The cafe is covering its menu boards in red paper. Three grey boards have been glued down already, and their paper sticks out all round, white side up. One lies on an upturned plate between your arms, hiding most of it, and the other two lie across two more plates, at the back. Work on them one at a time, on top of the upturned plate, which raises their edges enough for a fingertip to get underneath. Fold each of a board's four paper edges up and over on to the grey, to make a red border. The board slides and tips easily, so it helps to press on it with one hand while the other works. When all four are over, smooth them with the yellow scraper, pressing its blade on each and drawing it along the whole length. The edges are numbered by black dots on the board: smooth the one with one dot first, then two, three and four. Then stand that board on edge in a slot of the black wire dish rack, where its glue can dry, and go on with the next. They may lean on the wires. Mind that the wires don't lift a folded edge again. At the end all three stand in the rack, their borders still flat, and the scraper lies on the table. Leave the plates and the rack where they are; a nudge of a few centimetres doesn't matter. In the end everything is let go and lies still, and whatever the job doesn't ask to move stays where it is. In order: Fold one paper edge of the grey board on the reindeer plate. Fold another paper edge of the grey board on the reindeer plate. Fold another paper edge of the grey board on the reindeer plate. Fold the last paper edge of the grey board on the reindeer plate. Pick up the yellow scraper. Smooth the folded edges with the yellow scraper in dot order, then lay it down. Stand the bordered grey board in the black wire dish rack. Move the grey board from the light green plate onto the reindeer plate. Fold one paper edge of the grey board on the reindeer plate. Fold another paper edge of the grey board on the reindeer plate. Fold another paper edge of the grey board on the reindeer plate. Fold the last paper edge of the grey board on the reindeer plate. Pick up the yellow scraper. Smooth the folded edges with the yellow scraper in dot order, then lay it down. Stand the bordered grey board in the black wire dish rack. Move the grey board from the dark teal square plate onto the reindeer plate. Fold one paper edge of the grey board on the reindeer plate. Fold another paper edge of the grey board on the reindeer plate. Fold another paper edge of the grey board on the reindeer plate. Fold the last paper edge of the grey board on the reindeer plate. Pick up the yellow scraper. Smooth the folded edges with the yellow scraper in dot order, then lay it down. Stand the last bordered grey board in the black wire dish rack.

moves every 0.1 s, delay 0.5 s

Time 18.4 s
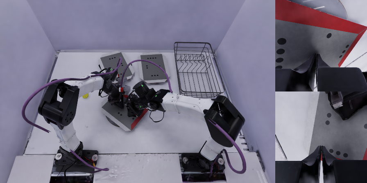C558 R490696338435575514544522587000 L484707356548588501586453478000

R491494495526518482500 L477530488497502514500
R494494494527518482500 L477530488497502514500
R495491494528518482500 L477530488497502515500
R498496497525516485500 L477530488497502515500
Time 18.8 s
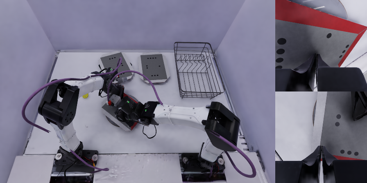C558 R483694331447577535551497586000 L484707356548588501586453478000

R502502500522514488500 L477530488497502514500
R509510506517512492500 L477530488497502514500
R510513509513509495500 L477530488497502514500
R507510510511507499500 L477530488497502515500
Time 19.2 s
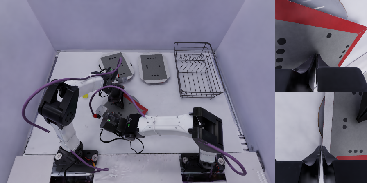C558 R476696324463576554556472578000 L484707356548588501586453478000

R505504509509506500500 L477530488497502515500
R504505508509505500500 L477530488497502514500
R502505507508504500500 L477530488497502514500
R502506506508504500500 L477530488497502514500
